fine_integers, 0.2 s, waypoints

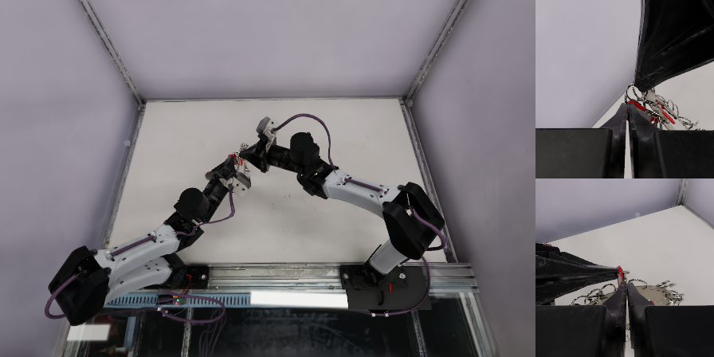R 299 88 253, 36 93 -3, 93 -36 -3, 2. L 286 123 244, 86 -49 14, -28 -69 -67, 2. Camera -178 8 951, 49 1 -87, 0 -100 -1
29921,8842,25314,-15154,-10014,-14329,187,28601,12305,24385,-15852,11520,-22317,201

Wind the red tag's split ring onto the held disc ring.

31938,7683,25389,-15747,-9627,-15206,0,28053,11500,25156,-16821,10319,-23898,0
